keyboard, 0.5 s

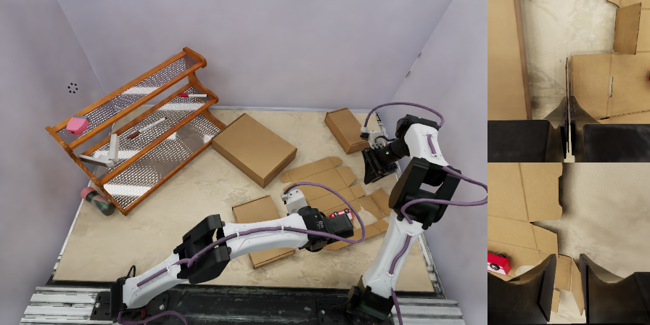R 436 809 487, -33 94 11, 89 27 37, 29. L 184 823 301, -1 82 57, 91 -22 34, 1. Camera 856, 0 83 56, 100 0 0

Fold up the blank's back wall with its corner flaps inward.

R> d1 f11 w4 k2 j2 L> x1
